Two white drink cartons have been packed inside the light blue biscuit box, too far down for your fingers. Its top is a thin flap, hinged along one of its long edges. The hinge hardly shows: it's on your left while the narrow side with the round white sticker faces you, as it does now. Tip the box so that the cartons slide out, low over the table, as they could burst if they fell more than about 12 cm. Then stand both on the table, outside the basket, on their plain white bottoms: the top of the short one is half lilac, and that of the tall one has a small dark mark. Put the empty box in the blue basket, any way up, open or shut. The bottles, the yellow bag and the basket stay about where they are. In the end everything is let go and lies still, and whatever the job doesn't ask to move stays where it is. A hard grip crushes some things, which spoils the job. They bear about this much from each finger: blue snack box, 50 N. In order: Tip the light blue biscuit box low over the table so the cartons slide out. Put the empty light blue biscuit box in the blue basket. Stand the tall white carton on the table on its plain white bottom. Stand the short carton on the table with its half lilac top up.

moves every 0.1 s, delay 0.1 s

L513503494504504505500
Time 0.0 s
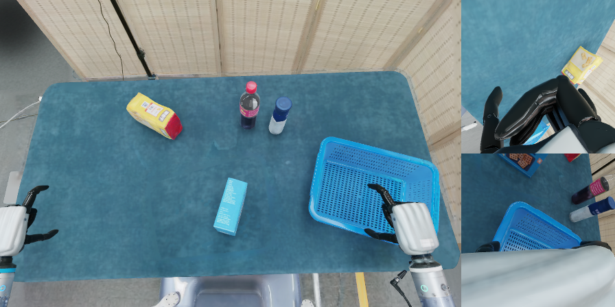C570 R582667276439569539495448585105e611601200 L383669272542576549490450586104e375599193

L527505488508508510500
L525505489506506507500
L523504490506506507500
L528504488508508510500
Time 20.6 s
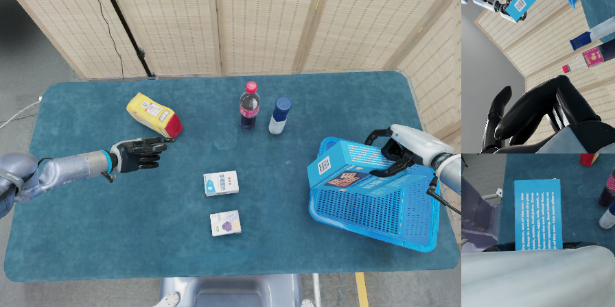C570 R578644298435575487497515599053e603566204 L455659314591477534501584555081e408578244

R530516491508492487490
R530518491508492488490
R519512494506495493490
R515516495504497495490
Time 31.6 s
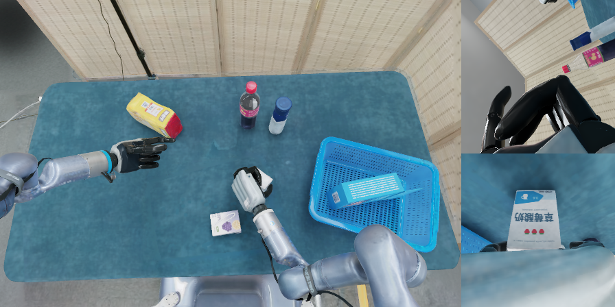C570 R516693300535582546420501560082e566619248 L455659314591477534501584555082e408579244

R484464482498502504500
R487470482496505507500
R492489485494507511500
R495504490492508515500
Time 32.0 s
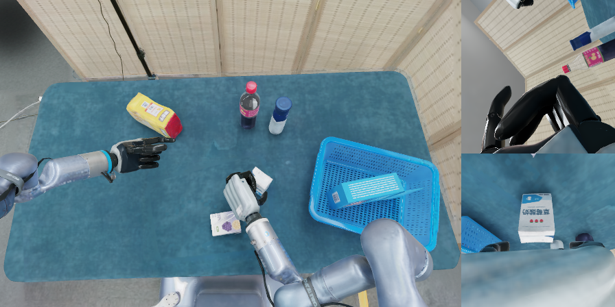C570 R509681293528587540423495564082e566616249 L455659314591477534501584555082e408579244

R499511490490508516505
R497511489490508516505
R497511489491508515500
R497512489491508515500
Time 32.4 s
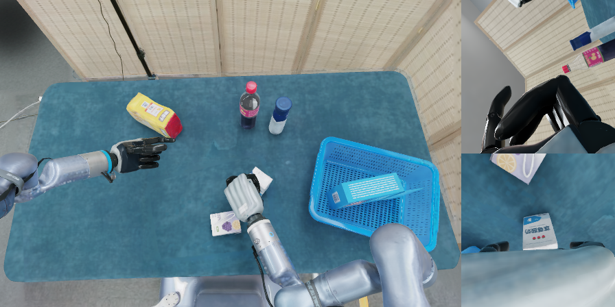C570 R509685289511596524434489574083e570619247 L455659314591477534501584555082e408579244

R497512489491508516500
R496511490491508516500
R496511490491507516500
R497511489491507515500
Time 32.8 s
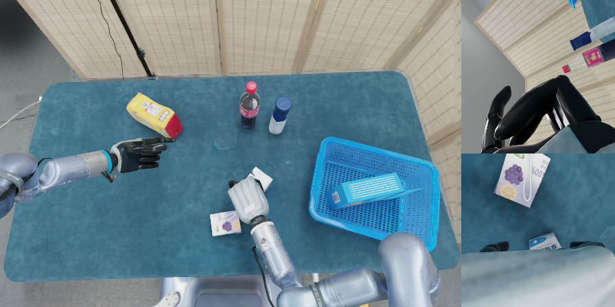C570 R507690285489599510446485583083e575624242 L455659314591477534501584555082e408579244

R498512489490508515505
R497511490490508516505
R497511490491508515500
R498512490491508515500
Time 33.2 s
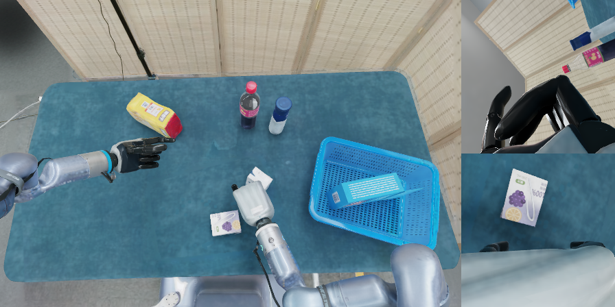C570 R506694281468595499459487590084e579627237 L455659314591477534501584555082e408579244

R497512490491508516500
R498512490491508515500
R498507494495504508500
R498506495496503507500
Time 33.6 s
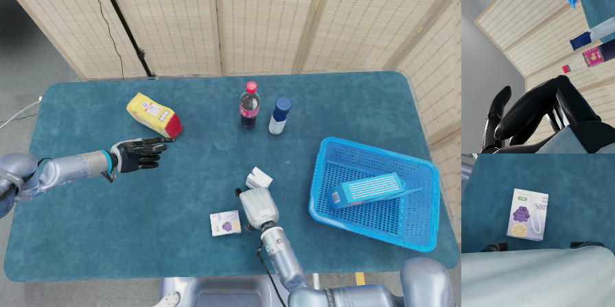C570 R505698277450586492471492595084e583631231 L455659314591477534501584555082e408579244

R497506494494505510500
R499508493494505509500
R499505496497502505500
R499505496497502505505
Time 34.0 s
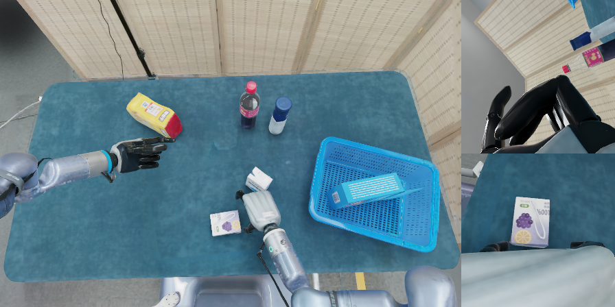C570 R504700275440579490477495597084e585632228 L455659314591477534501584555082e408579244

R499505495496503507505
R499507494495504507500
R498506494495504508500
R499504496497502505500
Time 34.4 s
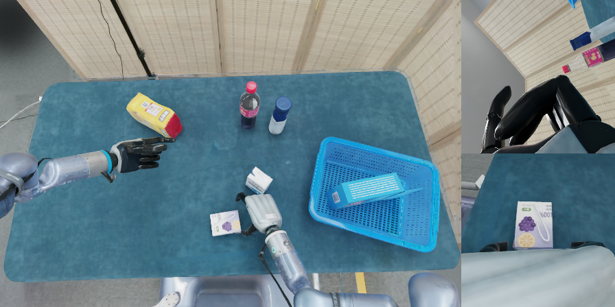C570 R504702273431571488482500598085e586634225 L455659314591477534501584555082e408579244

R501502499
hold
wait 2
R496512499
R491523498
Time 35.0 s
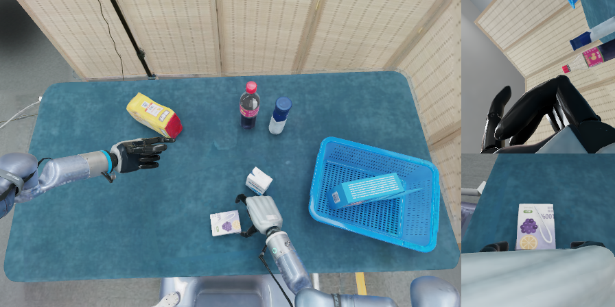C570 R504704274430571488483499599085e586636224 L455659314591477534501584555082e408579244

R487527495
R488523496
R493515497
R496507497500500500460
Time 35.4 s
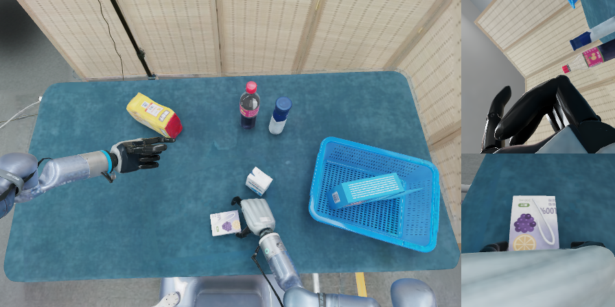C570 R500713273430571488483500599085e581640222 L455659314591477534501584555082e408579244

R498502498500500500460
R499500499500500500460
R500500500500500500460
R501500500500500500460
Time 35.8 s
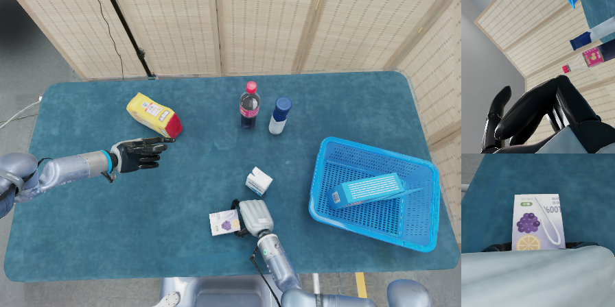C570 R499713272430571488483500598060e580641222 L455659314591477534501584555082e408579244

R500500500500500500460
R500490501505496495490
R500480501510492490490
R498477503512490489490
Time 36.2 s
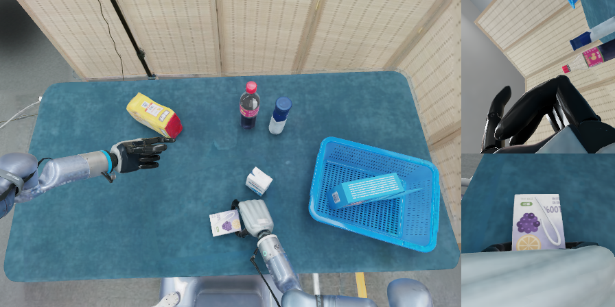C570 R500710272437576489477495597060e580640224 L455659314591477534501584555082e408579244

R497480505512490489490e498490516
R498489503507494494490
R498495501503498499490
hold
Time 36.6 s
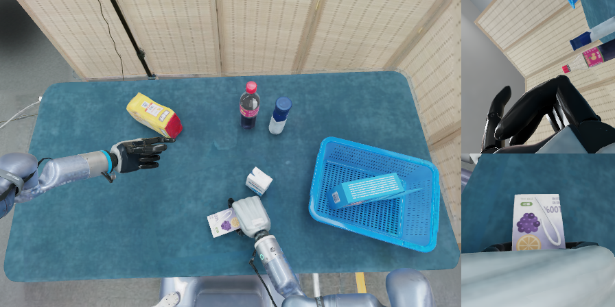C570 R499705273445583492467487594060e580638227 L455659314591477534501584555082e408579244

hold
hold
hold
R499495503505496495490
R498490505510491490490
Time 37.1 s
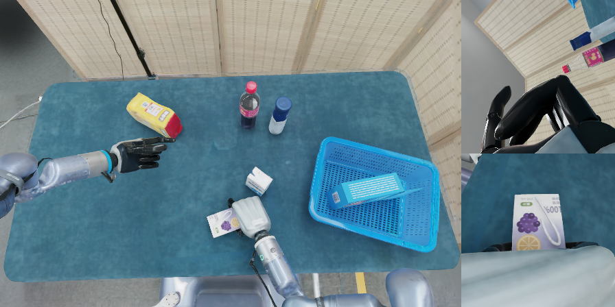C570 R499705273448585494465485592060e580637228 L455659314591477534501584555082e408579244

R496488507512489489490
R496489508512490489490
R496490508512490488490
R497491509512490488490
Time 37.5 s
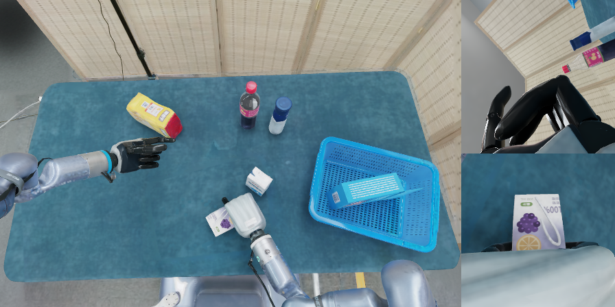C570 R498701276461592501450478584060e578635232 L455659314591477534501584555082e408579244

R497492510512490488490
R496492510513489488490
R495492510513489489490
R496494510512490489490
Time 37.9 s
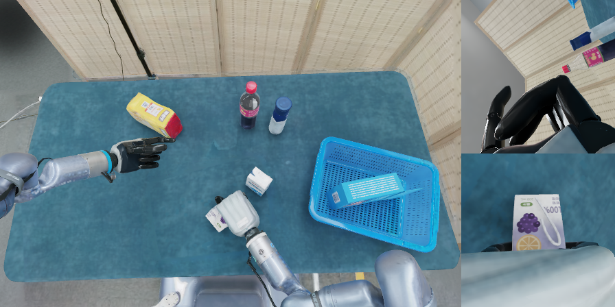C570 R496697280477596516432473568060e575632236 L455659314591477534501584555082e408579244

R496495509512490488490
R496496509512489488490
R495497509512489488490
R496497510512489488490
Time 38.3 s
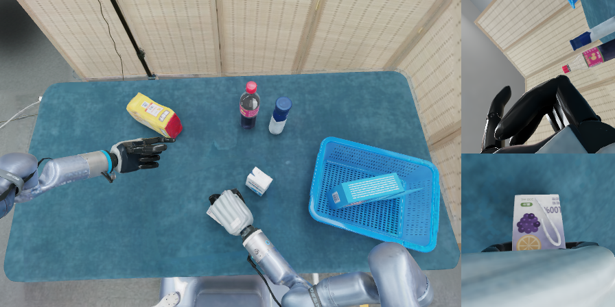C570 R494696284490595531419474553060e572629240 L455659314591477534501584555082e408579244

R496498509512489488490
R497499509513489487490
R496500507512489488490
R496500507512490488490
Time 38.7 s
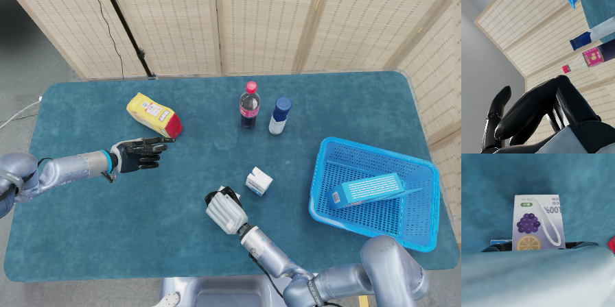C570 R492696287499589546408481535060e569627243 L455659314591477534501584555082e408579244

R498502507512490488490
R498503505512489488490
R498504503512489488490
R498504502512489488490
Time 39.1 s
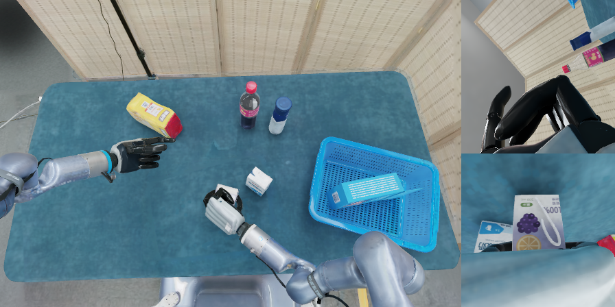C570 R492697289505578562402492518060e566625245 L455659314591477534501584555082e408579244

R498508501509492491490
R498512500506495494490
R499509500503497497538
R499503500501499499538
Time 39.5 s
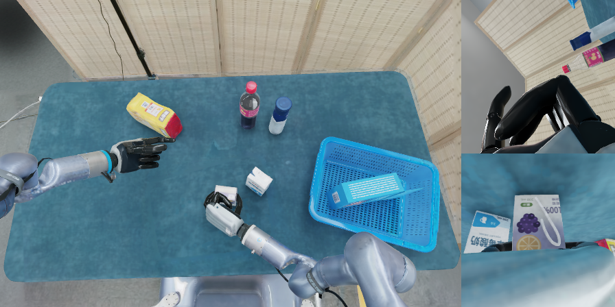C570 R491700289506571570400500509061e564626245 L455659314591477534501584555082e408579244

R500500500501500499526
R500500500500500500507
R499485491
R498469482
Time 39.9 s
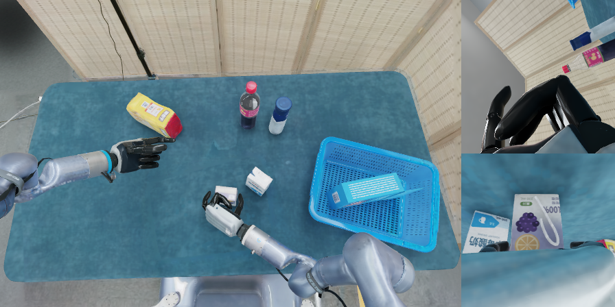C570 R491698288506571571400500509084e565625246 L455659314591477534501584555082e408579244

R498462480
R499464481
R500480489
R501495498
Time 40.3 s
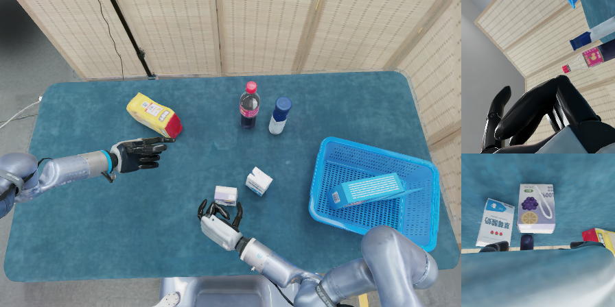C570 R490684280505571570400499508084e569619247 L455659314591477534501584555082e408579244

R502500502
hold
hold
hold
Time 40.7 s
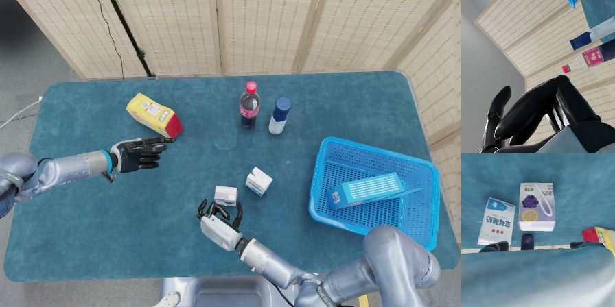C570 R490685280506571570400499509084e569618248 L455659314591477534501584555082e408579244

hold
hold
hold
hold
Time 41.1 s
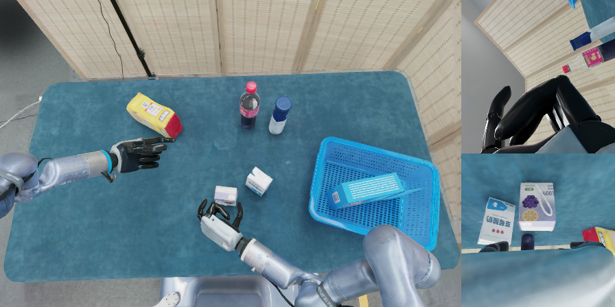C570 R490685280506571570400500509084e569618248 L455659314591477534501584555082e408579244

hold
hold
hold
hold
